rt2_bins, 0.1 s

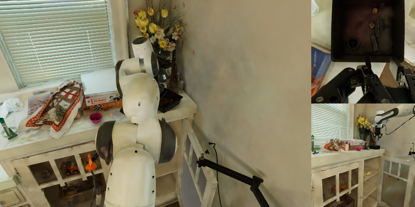R 645 -538 134, 13 -34 -93, -98 -18 -7, 36. Camera -123 -2 718, 67 -46 -58, -57 -82 0

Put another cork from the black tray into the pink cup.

0 131 119 124 117 129 132 171
